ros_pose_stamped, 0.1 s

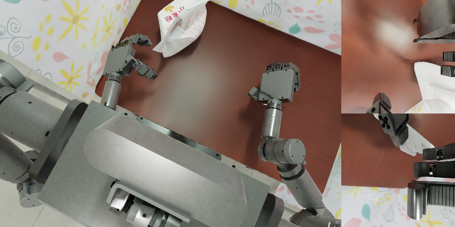R 457 -256 113, 23 -52 -82, -93 12 -34, 27, tips -59 -68 135, -70 -117 137, -33 -102 108, -6 -90 64. L 322 228 112, 19 -71 -68, 67 60 -44, 124, tips -62 49 146, -92 188 127, -71 214 122, -11 105 33. Camera 64 3 932, 15 7 -99, 44 -90 0
right_pose: {position: {x: 0.4570, y: -0.2561, z: 0.1128}, orientation: {x: 0.599, y: -0.744, z: 0.286, w: 0.074}}
right_gripper: {position: 0.0275}
right_thumb: {thumb_x: -0.0586, thumb_y: -0.0682, thumb_z: 0.1350}
right_index: {index_x: -0.0701, index_y: -0.1171, index_z: 0.1370}
right_middle: {middle_x: -0.0333, middle_y: -0.1022, middle_z: 0.1084}
right_ring: {ring_x: -0.0056, ring_y: -0.0899, ring_z: 0.0636}
left_pose: {position: {x: 0.3219, y: 0.2284, z: 0.1118}, orientation: {x: 0.301, y: 0.866, z: -0.330, w: 0.226}}
left_gripper: {position: 0.1239}
left_thumb: {thumb_x: -0.0616, thumb_y: 0.0492, thumb_z: 0.1462}
left_index: {index_x: -0.0924, index_y: 0.1881, index_z: 0.1272}
left_middle: {middle_x: -0.0707, middle_y: 0.2144, middle_z: 0.1217}
left_ring: {ring_x: -0.0109, ring_y: 0.1048, ring_z: 0.0327}

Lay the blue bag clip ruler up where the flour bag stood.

right_pose: {position: {x: 0.4610, y: -0.2484, z: 0.1190}, orientation: {x: 0.603, y: -0.735, z: 0.299, w: 0.077}}
right_gripper: {position: 0.0233}
right_thumb: {thumb_x: -0.0587, thumb_y: -0.0674, thumb_z: 0.1357}
right_index: {index_x: -0.0698, index_y: -0.1165, index_z: 0.1366}
right_middle: {middle_x: -0.0332, middle_y: -0.1018, middle_z: 0.1080}
right_ring: {ring_x: -0.0057, ring_y: -0.0897, ring_z: 0.0630}
left_pose: {position: {x: 0.3219, y: 0.2282, z: 0.1116}, orientation: {x: 0.301, y: 0.866, z: -0.330, w: 0.226}}
left_gripper: {position: 0.1240}
left_thumb: {thumb_x: -0.0613, thumb_y: 0.0500, thumb_z: 0.1459}
left_index: {index_x: -0.0929, index_y: 0.1889, index_z: 0.1270}
left_middle: {middle_x: -0.0705, middle_y: 0.2140, middle_z: 0.1219}
left_ring: {ring_x: -0.0110, ring_y: 0.1048, ring_z: 0.0323}
